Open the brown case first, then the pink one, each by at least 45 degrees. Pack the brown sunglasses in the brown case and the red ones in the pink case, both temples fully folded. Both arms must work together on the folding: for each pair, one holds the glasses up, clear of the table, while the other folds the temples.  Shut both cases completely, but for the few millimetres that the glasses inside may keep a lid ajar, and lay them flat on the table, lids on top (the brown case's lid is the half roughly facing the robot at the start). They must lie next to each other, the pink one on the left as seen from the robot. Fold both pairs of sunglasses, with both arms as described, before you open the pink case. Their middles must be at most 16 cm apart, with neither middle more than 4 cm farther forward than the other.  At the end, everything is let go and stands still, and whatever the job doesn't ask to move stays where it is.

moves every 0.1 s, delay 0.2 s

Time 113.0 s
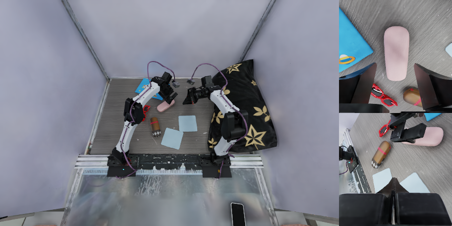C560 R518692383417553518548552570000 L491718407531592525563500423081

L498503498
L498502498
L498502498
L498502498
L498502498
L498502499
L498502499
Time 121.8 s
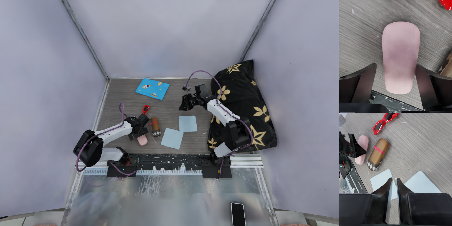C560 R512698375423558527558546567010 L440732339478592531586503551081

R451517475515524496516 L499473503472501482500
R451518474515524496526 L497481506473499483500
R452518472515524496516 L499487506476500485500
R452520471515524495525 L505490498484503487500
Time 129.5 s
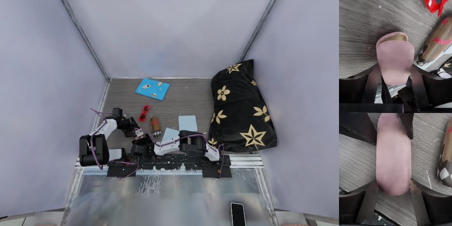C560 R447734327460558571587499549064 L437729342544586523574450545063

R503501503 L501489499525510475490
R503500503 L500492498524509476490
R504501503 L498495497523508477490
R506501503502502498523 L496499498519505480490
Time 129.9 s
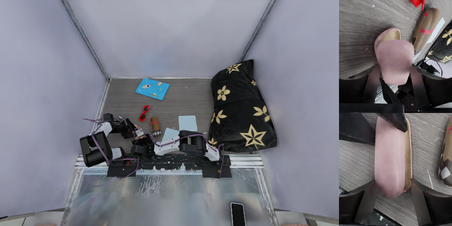C560 R447734326460558571588501548067 L436726342565567535557426536062

R508502504501503498523 L495503498515503484490
R514500492501502497520 L496504498512503492490
R519500477501499494500 L500499500511504496490
R519492467501495493500 L502495502510504499490
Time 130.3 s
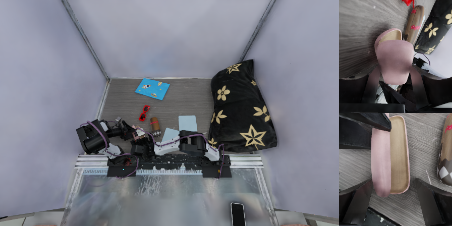C560 R448733327462556573590503544088 L433727341577548542539413529061

R521482462502493493500 L502494503509503500490
R516479469501493494500 L502494503507502499490
R510479480500494496500 L502493503507502498490
R506485491500495497500 L502493503506501498490
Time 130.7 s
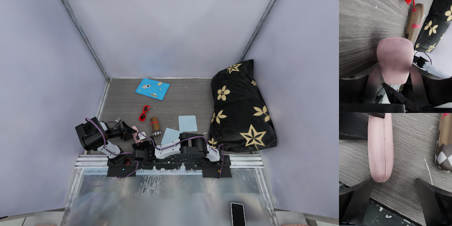C560 R451734321463557574590501543089 L433728340578546542539411525061

R505491494501495496500 L502493503505501497490
R504491494501495496500 L502494503503500497490
R504491494501495496500 L501495502
R504491494501495496500 L501497502
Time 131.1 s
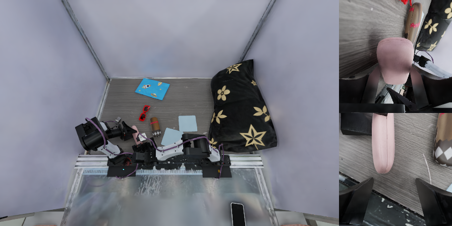C560 R452731319463557574590502544089 L433728340579544543540410520061

R502493494501495497500 L500498501
R501497495500496497500
R501502496500497497500
R501505497499498498500
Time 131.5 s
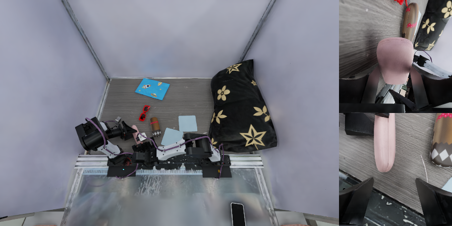C560 R453728319462556574589501545089 L434727341580542544538409519061

R500504498
R499504498
R498503498
R497502498
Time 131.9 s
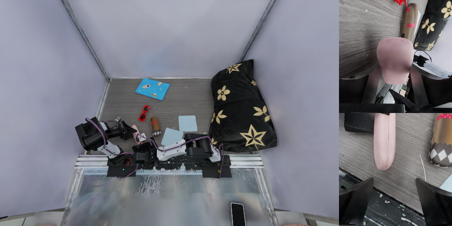C560 R454728318462557573588498547089 L433727341580542544538409519061

R498501499
R498501499
hold
hold
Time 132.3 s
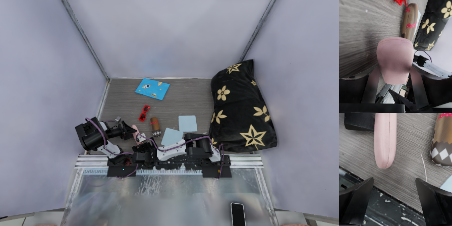C560 R454729318462558572588498548089 L433727341580542544538409519061

hold
hold
hold
hold
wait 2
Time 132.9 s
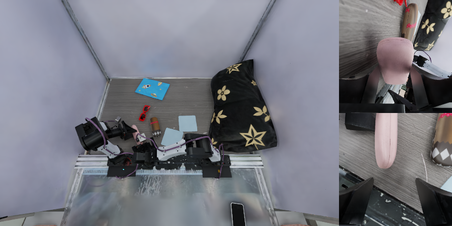C560 R453729317462558572588499548089 L433727341580542544537409519061

hold
L500503498490498508490
L499506497481495516490
L498504499480495524490
L497504501481495530490
L496506502481494531490
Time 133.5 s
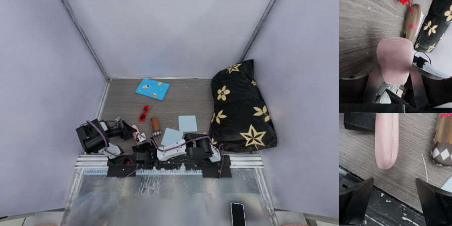C560 R453729317461558572588499548089 L434726341578547542540412525061

L495509503481493531490
L494510503482493532490
L492510504483493532490
L491510504484493533490
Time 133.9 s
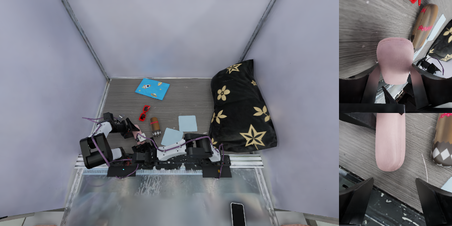C560 R453729317461558572588499548089 L436725341563571532561429535061

L489510506486493533490
R498500500500499500500 L490512505486494533490
R496499499500498500500 L489513504486494533490
R492502509 L491513506488496532490
